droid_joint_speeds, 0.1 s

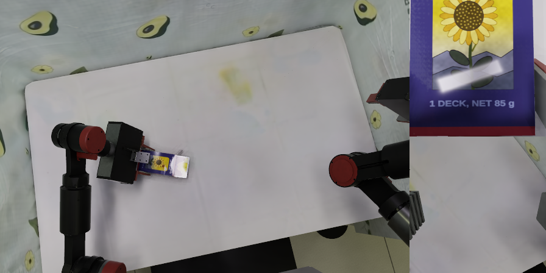R joints 149 -106 -59 -126 -59 144 -27, 346 -390 288, 30 1 -95, -62 -75 -20, 70. L joints -106 -108 104 -88 -13 108 87, 376 155 29, -14 -41 -90, -94 34 0, 60. Camera 222 24 976, 20 -4 -98, -20 -98 0

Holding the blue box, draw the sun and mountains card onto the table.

[0.00, 0.00, 0.00, 0.00, 0.00, 0.00, 0.00, 0.00, 0.10, -0.07, 0.09, -0.09, 0.08, 0.01, -0.06, 0.19]
